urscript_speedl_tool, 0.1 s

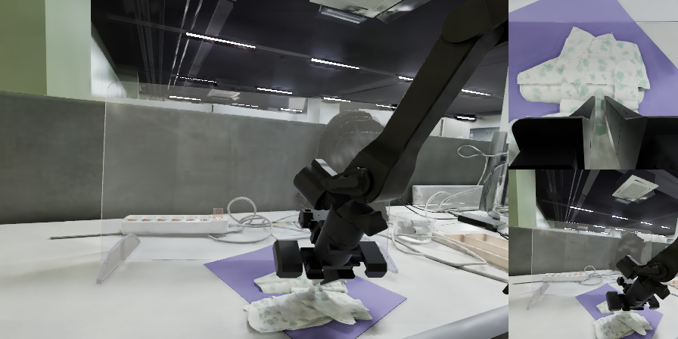R 133 240 452, -6 84 53, 99 0 11, 9. Camera 270, 0 8 100, 100 -5 0

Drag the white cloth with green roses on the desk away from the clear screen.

speedl(in_tool([0.000, 0.008, 0.001, 0.00, 0.00, 0.00]), a=5)
rq_move(153)
